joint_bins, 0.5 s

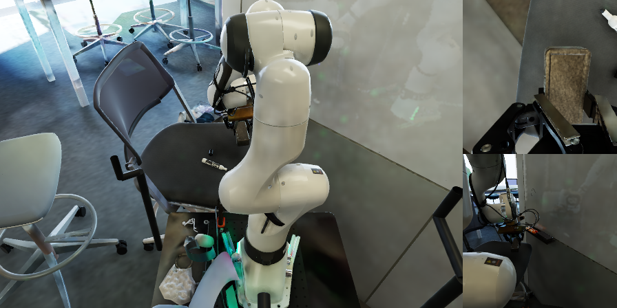R joints 10 10 0 -138 -10 152 7, 511 77 82, 8 -6 -99, -18 98 -7, 51. Camera -474 89 895, 72 2 -69, 4 -100 1

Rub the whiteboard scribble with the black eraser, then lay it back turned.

123 149 131 130 141 143 119 33
